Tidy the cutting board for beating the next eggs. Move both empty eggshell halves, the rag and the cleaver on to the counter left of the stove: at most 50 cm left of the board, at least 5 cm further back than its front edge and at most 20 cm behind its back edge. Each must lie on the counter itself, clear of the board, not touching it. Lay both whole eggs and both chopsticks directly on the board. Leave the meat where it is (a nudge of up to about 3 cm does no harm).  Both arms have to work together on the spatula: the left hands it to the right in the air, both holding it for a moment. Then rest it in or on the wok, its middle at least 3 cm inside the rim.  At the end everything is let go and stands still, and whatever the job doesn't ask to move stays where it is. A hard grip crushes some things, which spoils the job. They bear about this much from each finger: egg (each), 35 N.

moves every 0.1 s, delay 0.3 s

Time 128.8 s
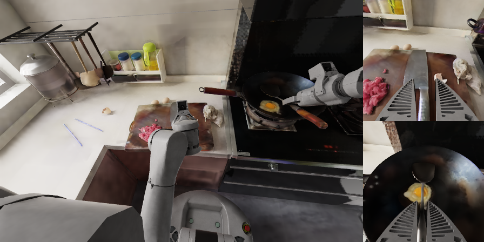C550 R607625372498580559600501502021e625567247 L489640369493567574600500509049e456606240 E509550

R499507499
R499506499
R500506499
R500507499
R500507499
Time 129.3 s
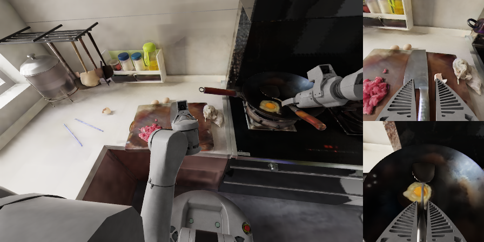C550 R607627373498580560600501502021e624568246 L489640369493567574600500509049e456606240 E509550

R500507499
R499507499
R499506499
R500506499
R500506499
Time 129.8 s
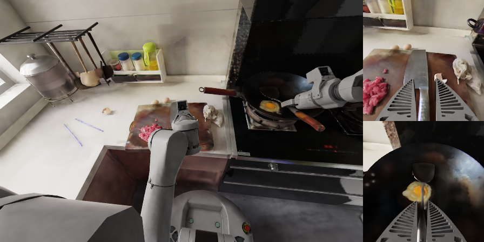C550 R607629373498580560600501502021e624569246 L489640369493567574600500509049e456606240 E509550

R500507498
R500500500
R500500500
hold
R499503499
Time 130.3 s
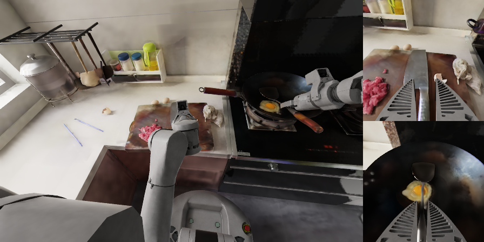C550 R607631373498580560600501502021e624569246 L489640369493567574600500509049e456606240 E509550

R499502499500500500535
R500502499500500500535
R500502499500500500529
R501500499500500500506
hold
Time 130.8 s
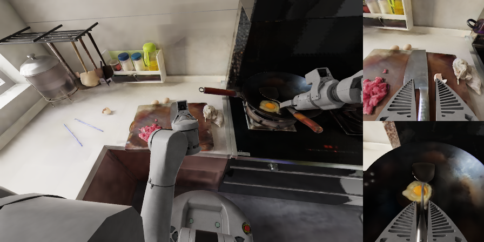C550 R607631373498580560600501502037e624569246 L489640369493567574600500509049e456606240 E509550

hold
hold
R501484489505500500500
R501467478510500500500
R497471462509499500500
R493478453508498500500e486521441
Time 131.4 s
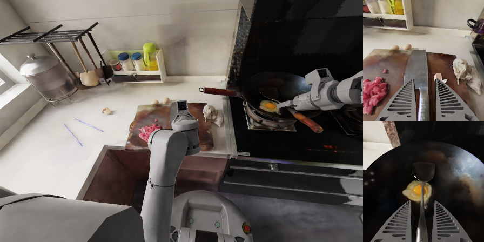C550 R607631373498580560600501502053e624569246 L489640369493567574600500509049e456606240 E509550

R494478451508499501500e475534441
R493480451508499503500
R495491471504499502500
R495507485
R498505496
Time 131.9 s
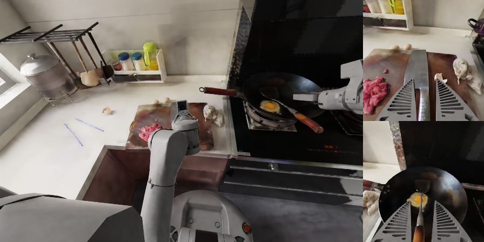C550 R609604360499563578600499503053e622571220 L489640369493567574600500509049e456606240 E509550

R498502498
R498502499
R499502499
R499502499
hold
L499511499
L498523498499500501500
L497529498
L497527499
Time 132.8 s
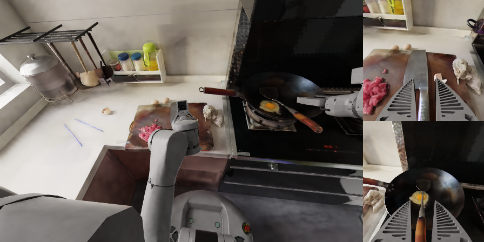C550 R608603355497561579600500503053e618574213 L489640369493567574600500509049e456606240 E509550

L496522500
L497519500
L497511500500500500460
L497505500500500500460
L498501500500500500471
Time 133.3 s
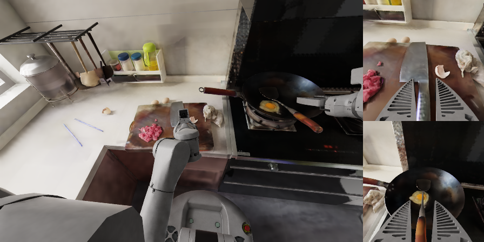C550 R608604355497561579600500503053e618574213 L490652368493568573600500509049e452606238 E509550

L499501500500500500473
L499501500500499500473
L498501500500499500473
L499490500
L499479500
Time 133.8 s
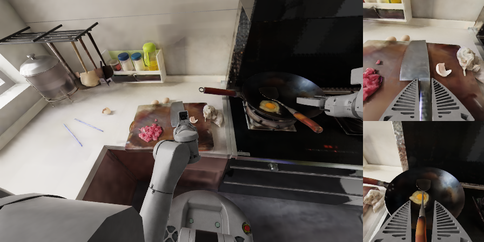C550 R608604355497561579600500503053e618574213 L489653368493567574600500509029e451606237 E509550

L501465502
L502457503
L503470503
L504486503
L503496501
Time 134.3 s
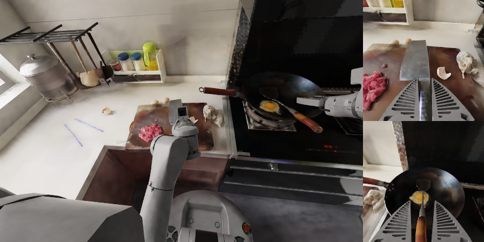C550 R608604355497561579600500503053e618574213 L488648367492568573600501510029e454606238 E509550

L503496501
L502497501
L501498501
hold
hold
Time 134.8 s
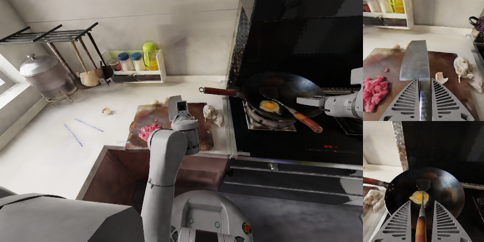C550 R608604355497561579600500503053e618574213 L488641368492568573600501510029e457606240 E509550

hold
L488494504
L476489508501501501490
L468489511
L468493511501502500490
L466495511500502500490
L466496511500502501490
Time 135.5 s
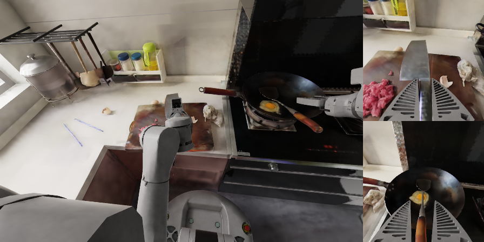C550 R608604355497561579600500503053e618574213 L483638370493567574600501509029e454606241 E509550

L467496512
L463497512500502501490
L460499513
L460500512
L463501511500501502490
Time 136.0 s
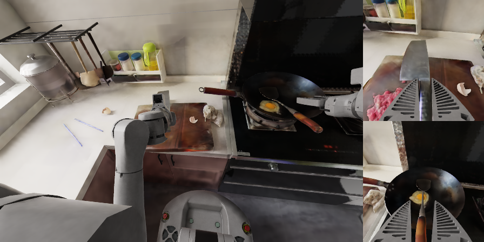C550 R608604355497561579600500503053e618574213 L467636375496567574600499506029e442606246 E509550

L465501511
L464501511500502501490
L464501512
L463500512500501501490
L464500512500502501490e456477502
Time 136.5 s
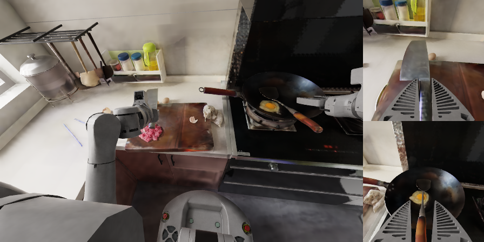C550 R608604355497562579600500503053e618574213 L449635381497567574600500504029e425602250 E509550

L463500512e452472501
L457501511
L459501511500501501490
L462501511e465470499
L459501511e466467500
